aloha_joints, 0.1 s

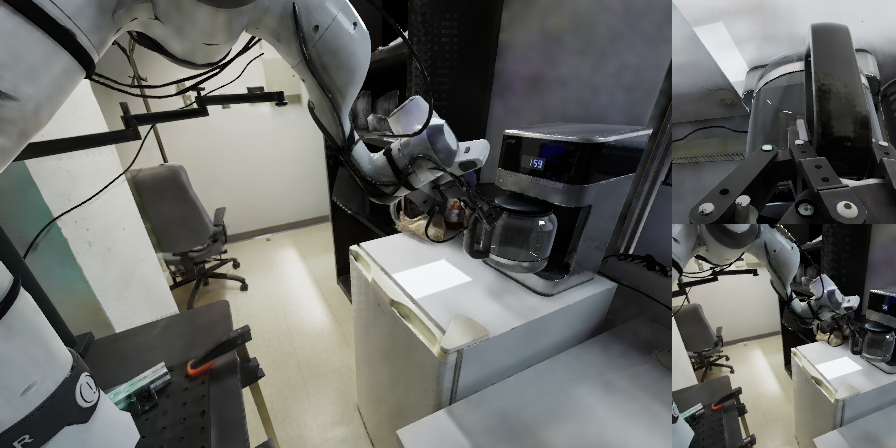R joints 27 48 -21 -93 -31 167 64, 798 126 166, 58 -20 -79, 31 95 -2, 31. Camera 248 -297 462, 33 85 -42, 92 -40 -7
[0.478, 0.835, -0.363, -1.622, -0.542, 2.923, 1.110, 0.37]

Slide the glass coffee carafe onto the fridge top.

[0.633, 0.716, -0.507, -1.858, -0.613, 3.016, 1.254, 0.00]
